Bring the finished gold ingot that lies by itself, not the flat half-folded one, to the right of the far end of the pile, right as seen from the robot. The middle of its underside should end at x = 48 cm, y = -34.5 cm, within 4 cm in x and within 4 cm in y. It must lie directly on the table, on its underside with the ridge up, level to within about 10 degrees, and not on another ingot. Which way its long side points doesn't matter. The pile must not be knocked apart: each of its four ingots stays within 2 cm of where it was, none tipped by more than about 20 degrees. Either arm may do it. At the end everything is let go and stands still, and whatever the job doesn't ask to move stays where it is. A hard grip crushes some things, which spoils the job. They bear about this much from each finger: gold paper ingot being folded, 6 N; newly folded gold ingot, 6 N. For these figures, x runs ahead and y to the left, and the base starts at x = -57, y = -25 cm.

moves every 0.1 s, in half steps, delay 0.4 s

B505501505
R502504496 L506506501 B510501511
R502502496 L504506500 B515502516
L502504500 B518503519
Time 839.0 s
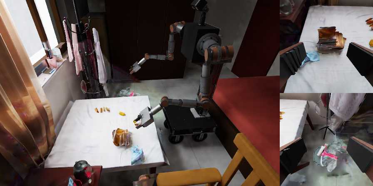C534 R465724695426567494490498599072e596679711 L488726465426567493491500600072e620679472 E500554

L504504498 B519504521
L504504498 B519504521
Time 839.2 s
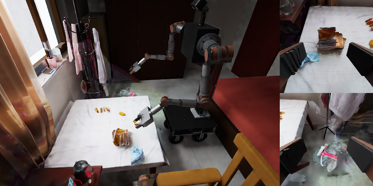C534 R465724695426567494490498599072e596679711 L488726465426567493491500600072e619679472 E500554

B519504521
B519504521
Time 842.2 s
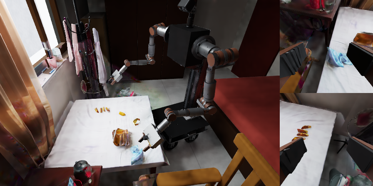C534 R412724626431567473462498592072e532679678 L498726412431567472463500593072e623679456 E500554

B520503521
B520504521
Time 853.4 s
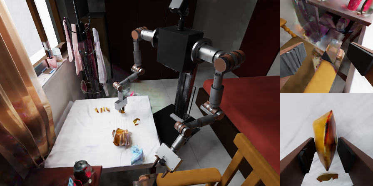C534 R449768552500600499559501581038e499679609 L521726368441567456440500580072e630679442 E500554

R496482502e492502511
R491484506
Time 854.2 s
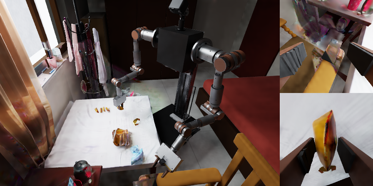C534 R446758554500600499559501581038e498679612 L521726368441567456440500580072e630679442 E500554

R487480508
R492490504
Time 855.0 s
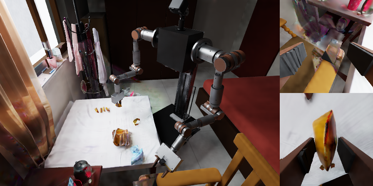C534 R442752557500600499559501581038e495679614 L521726368441567456440500580072e630679442 E500554

R446528525501470498500e440498523
R429532534500464500500e426494529
R416532545501462498500e415488533
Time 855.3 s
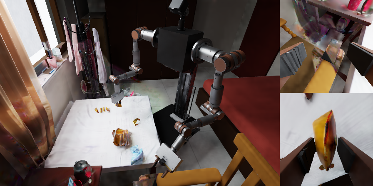C534 R441752557500600499557501582038e494679614 L521726368441567456440500580072e630679442 E500554

R404528555501462498500e405480536
R389520564500464500500e402474537
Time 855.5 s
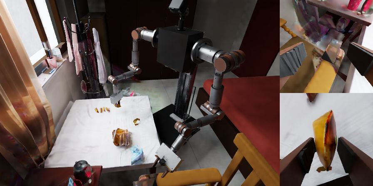C534 R437755559501600500549500587038e489679616 L521726368441567456440500580072e630679442 E500554

R383512572500466500500e404468538
R383502575500470500500e409462534
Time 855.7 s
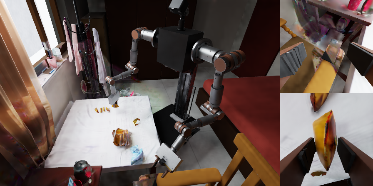C534 R429759563502600500535500594038e481678619 L521726368441567456440500580072e630679442 E500554

R387494577500476503500e418460533
R392488574499480504500e429460531
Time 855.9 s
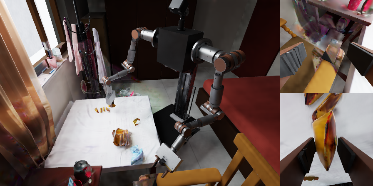C534 R419762569503600500521500598038e471676623 L521726368441567456440500580072e630679442 E500554

R409484564499486504500e441464526
R431484548500490503500e457472520
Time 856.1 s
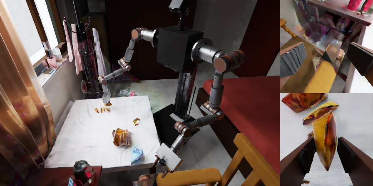C534 R407763576503600500508500600037e461673627 L521726368441567456440500580072e630679442 E500554

R461490528500494503500e476482509
R483494512e491494506
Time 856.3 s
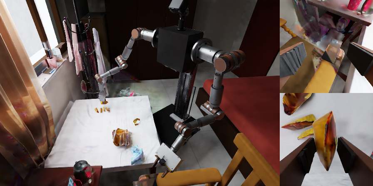C534 R395763584502600499499501600037e452669630 L521726368441567456440500580072e630679442 E500554

R498498503
hold
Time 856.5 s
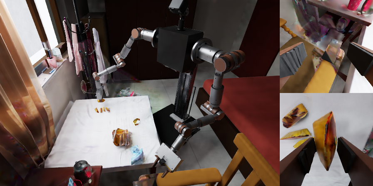C534 R386761591501600499494501600037e447666633 L521726368441567456440500580072e630679442 E500554

hold
hold
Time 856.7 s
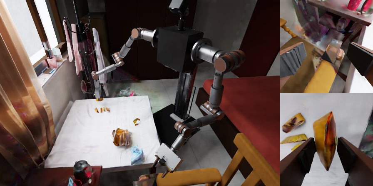C534 R383760593500600499492501600037e445664634 L521726368441567456440500580072e630679442 E500554

R500512503
R499524504
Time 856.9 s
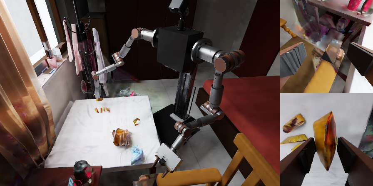C534 R383760593500600499492501600037e445664634 L521726368441567456440500580072e630679442 E500554

R501524506
R502520501
R502520501
R500518500
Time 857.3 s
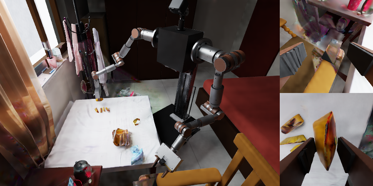C534 R382762594499600499492500600037e445664634 L521726368441567456440500580072e630679442 E500554

R499516502
R500514500
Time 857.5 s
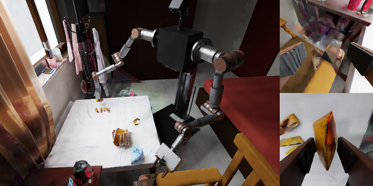C534 R382764595499600500492500600037e444664633 L521726368441567456440500580072e630679442 E500554

R501514498
R501512498
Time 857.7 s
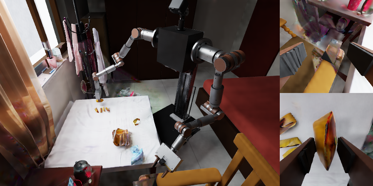C534 R382766595499600500492500600037e444664632 L521726368441567456440500580072e630679442 E500554

R500512500
R500510500
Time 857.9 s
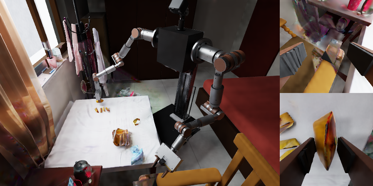C534 R382768595499600500492500600037e444664631 L521726368441567456440500580072e630679442 E500554

R501510498
R500508500
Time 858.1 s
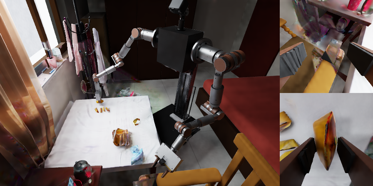C534 R382770595499600500492500600037e444664630 L521726368441567456440500580072e630679442 E500554

R500506500
R498506499
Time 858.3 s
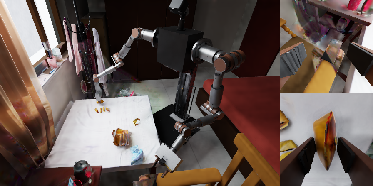C534 R382771595499600500492500600037e444664629 L521726368441567456440500580072e630679442 E500554

R500506497
R501504498
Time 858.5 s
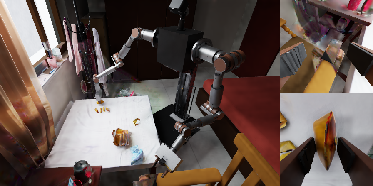C534 R382772595499600500492500600037e444664628 L521726368441567456440500580072e630679442 E500554

R500504500
R500504500
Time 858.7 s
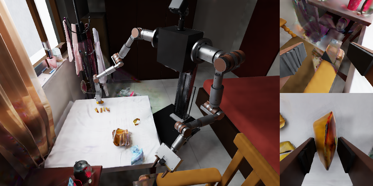C534 R382773596499600500492500600037e444664627 L521726368441567456440500580072e630679442 E500554

R498504499
R500506500
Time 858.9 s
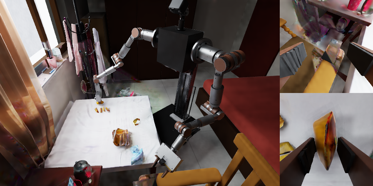C534 R382773595499600500492500600037e443663627 L521726368441567456440500580072e630679442 E500554

R501504498
R500504500
